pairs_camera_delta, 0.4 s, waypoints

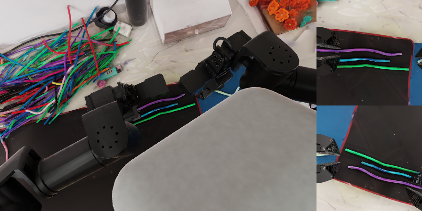R 117 -41 836, -20 33 92, -60 -79 15, 13. L -69 12 830, 17 10 98, 35 93 -15, 14. Camera 868, 0 -16 -99

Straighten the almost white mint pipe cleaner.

R: position x=+99 y=-14 z=+0 rotation rx=-6.7 ry=-9.4 rz=-14.4 grip=+16 | L: position x=+151 y=-43 z=+4 rotation rx=+5.4 ry=+11.8 rz=-5.3 grip=+24
